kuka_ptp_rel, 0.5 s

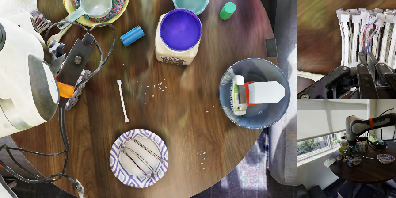R joints 6 41 14 -62 -10 102 -44, 720 187 67, 0 0 -100, -90 44 0, 9. Camera 614 -64 852, 5 3 -100, 0 -100 -3

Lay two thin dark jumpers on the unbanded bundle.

PTP_REL {A1 -0.13, A2 -0.29, A3 0.04, A4 -0.50, A5 -0.04, A6 0.46, A7 0.01}
GRIP(24.1)
